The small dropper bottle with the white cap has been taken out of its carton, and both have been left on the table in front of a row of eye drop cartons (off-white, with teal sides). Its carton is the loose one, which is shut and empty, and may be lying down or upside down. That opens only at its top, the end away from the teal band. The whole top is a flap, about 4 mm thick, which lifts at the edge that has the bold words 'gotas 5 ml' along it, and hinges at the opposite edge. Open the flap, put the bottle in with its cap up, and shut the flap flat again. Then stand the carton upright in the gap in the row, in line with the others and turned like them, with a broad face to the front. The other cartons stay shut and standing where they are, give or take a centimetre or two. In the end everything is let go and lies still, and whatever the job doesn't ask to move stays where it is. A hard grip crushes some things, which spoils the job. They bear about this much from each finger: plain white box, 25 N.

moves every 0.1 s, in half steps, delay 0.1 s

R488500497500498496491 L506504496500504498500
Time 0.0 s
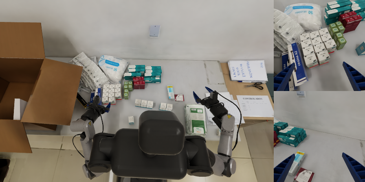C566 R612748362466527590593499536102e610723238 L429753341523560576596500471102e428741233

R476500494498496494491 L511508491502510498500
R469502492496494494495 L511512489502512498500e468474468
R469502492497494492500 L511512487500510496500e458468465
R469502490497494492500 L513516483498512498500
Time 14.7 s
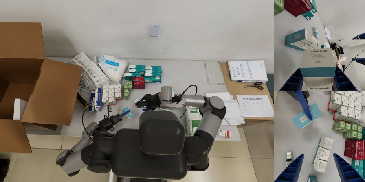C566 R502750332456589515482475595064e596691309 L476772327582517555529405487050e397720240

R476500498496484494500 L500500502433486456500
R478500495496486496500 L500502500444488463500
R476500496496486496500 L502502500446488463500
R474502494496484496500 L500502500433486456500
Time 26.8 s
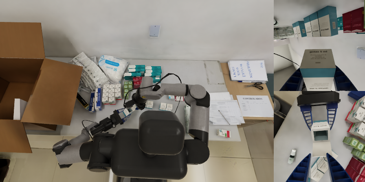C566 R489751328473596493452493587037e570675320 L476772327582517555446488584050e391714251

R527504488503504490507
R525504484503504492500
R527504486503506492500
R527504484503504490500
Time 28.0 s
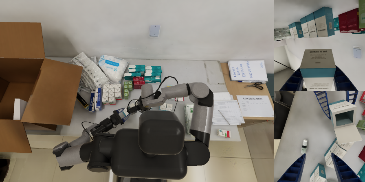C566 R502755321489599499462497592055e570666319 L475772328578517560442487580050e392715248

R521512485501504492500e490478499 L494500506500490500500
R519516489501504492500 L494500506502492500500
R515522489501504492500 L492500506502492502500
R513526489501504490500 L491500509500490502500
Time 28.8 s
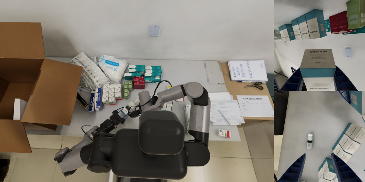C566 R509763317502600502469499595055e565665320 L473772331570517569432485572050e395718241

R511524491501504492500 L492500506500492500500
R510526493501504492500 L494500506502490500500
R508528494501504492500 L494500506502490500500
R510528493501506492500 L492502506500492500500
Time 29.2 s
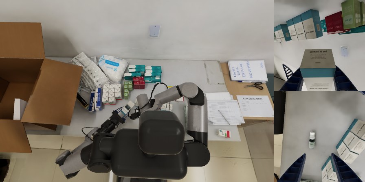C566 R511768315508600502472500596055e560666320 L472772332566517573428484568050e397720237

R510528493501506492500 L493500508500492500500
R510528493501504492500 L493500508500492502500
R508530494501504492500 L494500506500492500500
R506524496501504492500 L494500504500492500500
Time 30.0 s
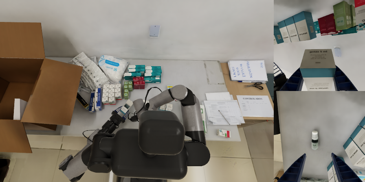C566 R514779313519598503480500598055e552672320 L470772334557517580422483560050e403723231

R508526496502504494500 L492500506502492500500
R506524496502504494500 L492502504500492502500
R506522496502504494500 L494502504500494502500
R504520496502502494500 L496500504500494500500
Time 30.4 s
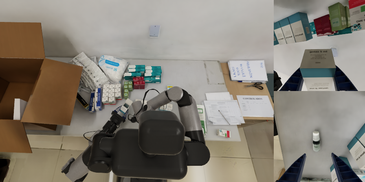C566 R516784312523597504483500599055e548676320 L469772335553516583419482555050e406725228

R502514498 L496500504
R500514498 L496500504500496500500
R498514500e502522500 L494500504500494502500
R498514498e504524500 L494500504500494502500
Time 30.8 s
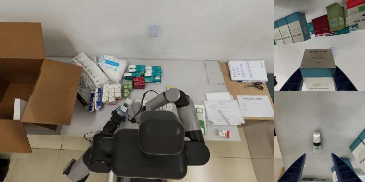C566 R516787311526597504484500599055e546679319 L468772336550516585417481552050e408726227

R494512496 L496500504502496500500
R494512496 L496500504502496500500
R496510498 L496502502
R498510498 L496502502500496500500
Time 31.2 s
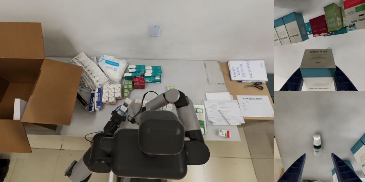C566 R516790311526597504484500599055e546682319 L468772336547516587415481550050e410727225

R498510500 L496502504500496500500
R496510500 L496502502500496502500
R496510500 L494502502500496502500
R496510498 L496500502
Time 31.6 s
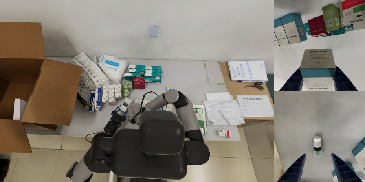C566 R515791311526597504484500599055e546684319 L467772337545516588414481547050e412728224

R498510498e504520498 L496500504500496500500
R498510498e506520498 L496500504e515506491
R496510496 L496500502500496500500
R496508500 L494500502500494502500
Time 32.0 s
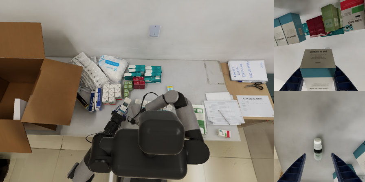C566 R516793310526597504484500599055e546686318 L467772337543515589413481546050e414729223

R496506500
R498504500
hold
hold
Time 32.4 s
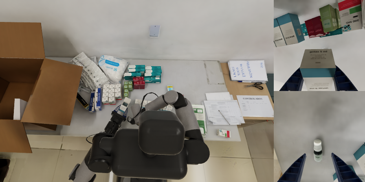C566 R515794310526597504484500599055e546688318 L466772338541516590412480544050e416729222

hold
R498518498500500500493
R498532496500500500493
R500532494500500500490
R500522496500500500493
R502518498500502500489e510530495
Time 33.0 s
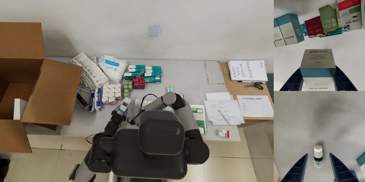C566 R515800310525597504484500599044e545691317 L466772338541516590412480544050e416729222

R502516500500502500492e512530495
R502514496498502500495
R500512500
R500514500
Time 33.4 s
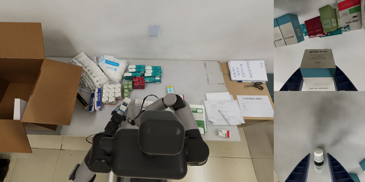C566 R515803310526597504484500599036e546695316 L466772338541516590412480544050e416729222

R500510498
R502508500500500500495e508518496
R500508500500500500495e510520495
R500506498498502500486
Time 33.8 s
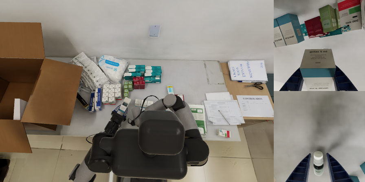C566 R515804310526597505484500599033e546697316 L466772338541516590412480544050e416729222

R498502500500500500486
R498498500500500500486
R500498498500500500487
R500498500500500500493
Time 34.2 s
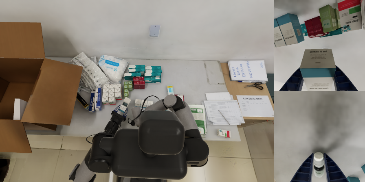C566 R515805310526597504484500599022e547699315 L466772338541516590412480544050e416729222

R500498500500502500493
R500498500500502500493
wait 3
R498468500506504506490
R498436502511510511490
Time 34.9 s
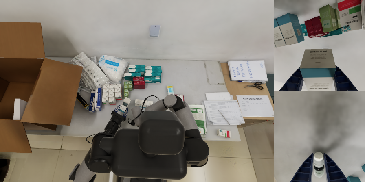C566 R515804310525597504486499599021e548697316 L466772338541516590412480544050e416729222

R495426512513510517490
R491434519513512519490
R488446527512516525490
R482452535512518531490e559450508
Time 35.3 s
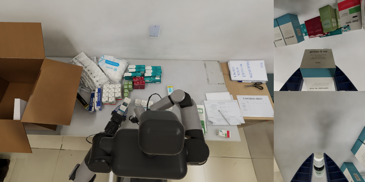C566 R514791312514598511496489599021e556689319 L466772338541516590412480544050e416729222

R484456539512520531490e560456504
R487458541512520529490
R486458539510520529490
R484458537510520531490
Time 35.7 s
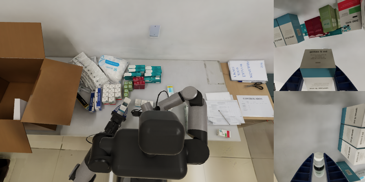C566 R511782320494598519515482597021e569681320 L466772338541516590412480544050e416729222

R484458537512520531490
R486460537512520531490
R484460535510520531490
R486460535510520531490
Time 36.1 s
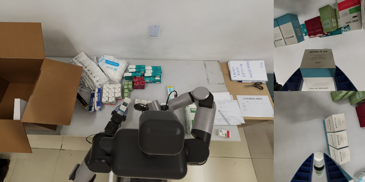C566 R507773329476592530533479592021e581680317 L466772338541516590412480544050e416729222

R484460535510520531490
R486460535510520529490e554542471
R484460535510520529490e550556467
R484462535510522531490
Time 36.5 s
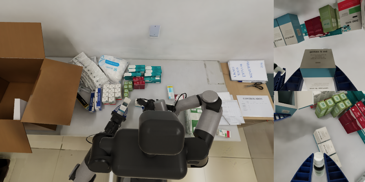C566 R504764337462582542551481584021e592684313 L466772338541516590412480544050e416729222

R484462531510522531490
R484462527510520531490e530564462
R479464517510518531490e523582456
R477470509508522534490
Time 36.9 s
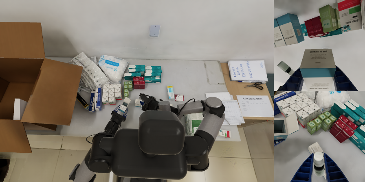C566 R501756345453568555567487573021e598695306 L466772338541516590412480544050e416729222

R470470496502514536490
R467472488498508538490
R467472484500508538490e508590429
R462478474498508538490e497604416
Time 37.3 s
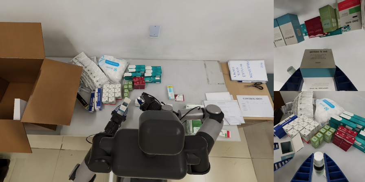C566 R495749345443553563575502566021e600709296 L466772338541516590412480544050e416729222

R458480465497508540490
R460478464499506540490
R460484476493510543490
R465490492492512539490e413572357
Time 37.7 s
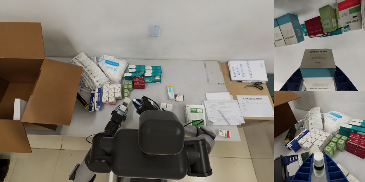C566 R485743339432535565573522565021e593733271 L466772338541516590412480544050e416729222

R476496498497508522490e434538410
R482504505495504514490
R479504513499502510490
R481502515501500508490e461512478
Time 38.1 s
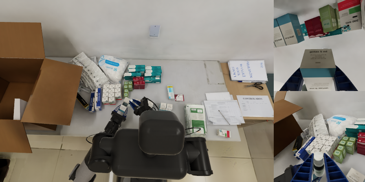C566 R480743339430525567571535561021e581742254 L466772338541516590412480544050e416729222

R483500509501500508490e458512473
R489502511499504508490
R489504509
R489502509500500504490
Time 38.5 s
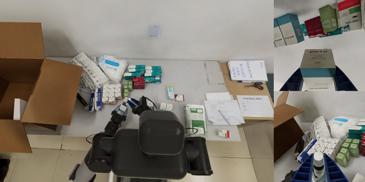C566 R477743341429523567570538560021e575744251 L466772338541516590412480544050e416729222

R486498507500500506490e473504488
R488500507e469506482
R494500504
hold
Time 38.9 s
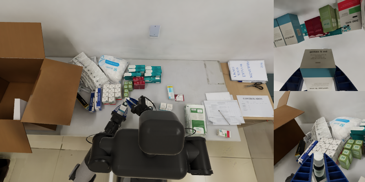C566 R475743342429521567569540561021e572744250 L466772338541516590412480544050e416729222

hold
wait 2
R498506500
R496510502500500502490
R494512500
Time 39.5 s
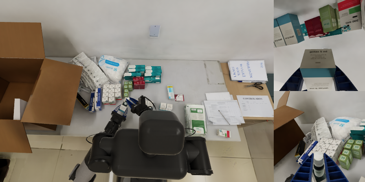C566 R474744343429520568569540560021e570745249 L466772338541516590412480544050e416729222

R494512496e485502483
R492512495e481502479
R496510498
R498510498
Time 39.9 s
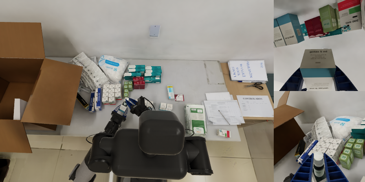C566 R473746342429520567569541560021e569745247 L466772338541516590412480544050e416729222

R496510496
R494514494
R494508496
R496508496e487500487
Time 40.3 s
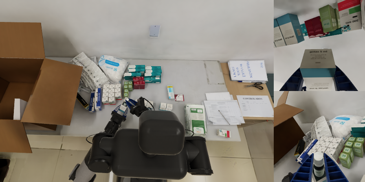C566 R473748342429520567569541560021e568745246 L466772338541516590412480544050e416729222

R494510496e487500485
R496514496
R496512496
R496510496
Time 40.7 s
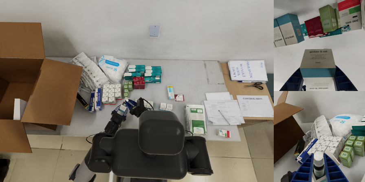C566 R472750341429520567569541560021e566745244 L466772338541516590412480544050e416729222

R494512494
R494512494
R494512494
R494512494e489500489
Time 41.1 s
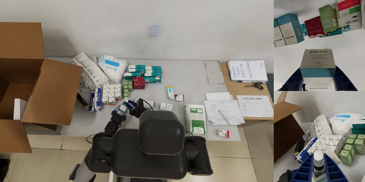C566 R471752341429520567569541560021e566745243 L466772338541516590412480544050e416729222

R492514495e487500487
R496514496
R496512498
R494512496
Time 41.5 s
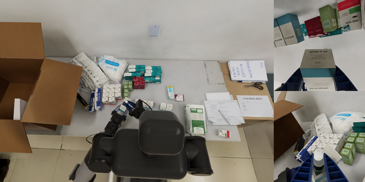C566 R470755340429520567569541560021e565745242 L466772338541516590412480544050e416729222

R494512494
R494512494
R494512494
R494512492
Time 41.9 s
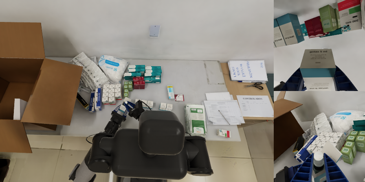C566 R470757339429520567569541560021e564745241 L466772338541516590412480544050e416729222

R492512495
R492512495
R494512494e489498491
R496506496e489498491
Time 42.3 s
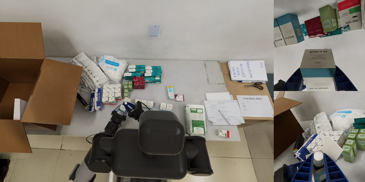C566 R468760338429520567568540561021e564744241 L466772338541516590412480544050e416729222

hold
hold
hold
hold
R500500498500500500514
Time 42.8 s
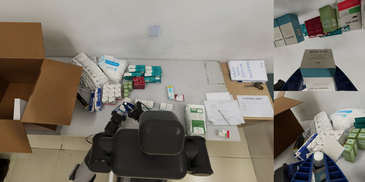C566 R468760338429520567569541560021e563744240 L466772338541516590412480544050e416729222

R500500500500500500507
R498500500
hold
hold
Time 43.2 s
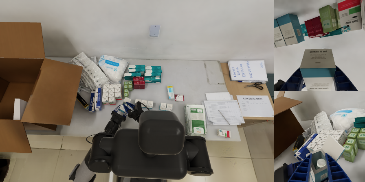C566 R468760338429520567569541560028e563744240 L466773338541516590412480544050e416729222

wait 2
R510472507496494492500
R521446513491488485500
R523438523493484482494
R519456521493480480494
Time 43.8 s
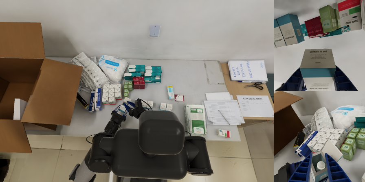C566 R471754339426531560567539563026e566744249 L466773337541516590412480544050e416729221

R515476521491476479488e556486633
R511486521491476477491e561470644
R513494523492474472489
R511494521490474475493
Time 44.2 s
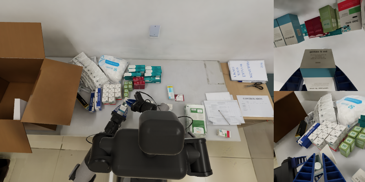C566 R473752341423548542561535571011e573740273 L466773338541516590412480544050e416729221

R514494525490474475495
R514494525488474475500e515432609
R516494529489474477500e513422603
R518498529491474477500
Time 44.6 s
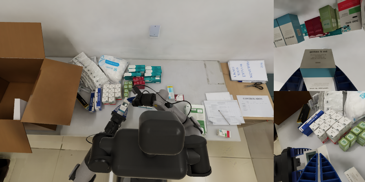C566 R475752345426564521551533580004e574728293 L466773338541516590412480544050e416729221

R516504529489474477500
R514504531487474479500e481414575
R514508539485474481500e470408572
R521520547487474479500
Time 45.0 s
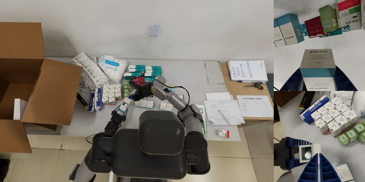C566 R478753350434575499538534586003e571715308 L466772338541516590412480544050e416729221

R508530530491486487500
R495534512498498496500
R490536493e504492504
R489532485e510490503
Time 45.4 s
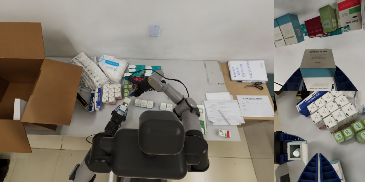C566 R478758353438578493534536587003e565707313 L466772338541516590412480544050e416729221

R494516476
R488496465
R483480455
R482472445
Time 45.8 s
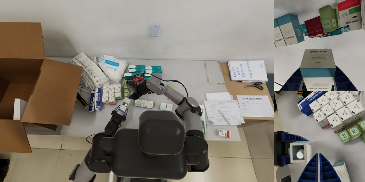C566 R475759347439579493536535586003e568707313 L466773338541516590412480544050e416729221

R478482443e516488503
R479496447e510488503
R490502469
R491510479
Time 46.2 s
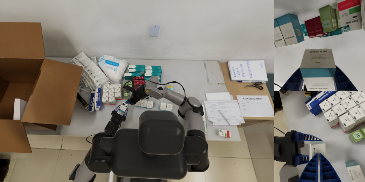C566 R471757337439579492535535587003e570706313 L466772338541516590412480544050e416729221

R489518483
R489518483
R493512490
R498506496
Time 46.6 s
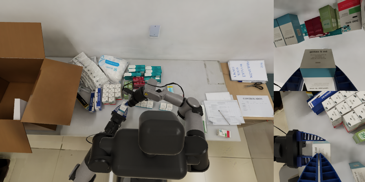C566 R470759336439579493535535587003e570707312 L466772338541516590412480544050e416729221

R500506498
R506496502498500498520e504486506
R510486505498500498520e509480509
R515488509502500500532
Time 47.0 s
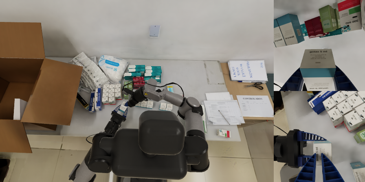C566 R470758336439579492535536587021e570706313 L466772338541516590412480544050e416729221

R514498505502500500522
R510502499500500500512
R510502499500500500522
R512502499500500500521
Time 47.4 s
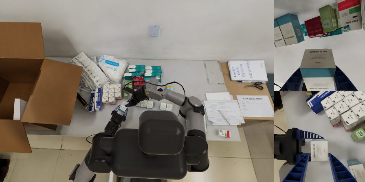C566 R472758336439579493535535587051e572705313 L466772338541516590412480544050e416729221

R510500499498500500512
R504500500
hold
hold
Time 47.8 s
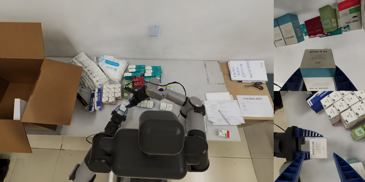C566 R474758337439579492535535587063e573705313 L466772338541516590412480544050e416729221

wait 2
R488514497500500502500
R478528495
R480528493500500502500
R484524495500500500494
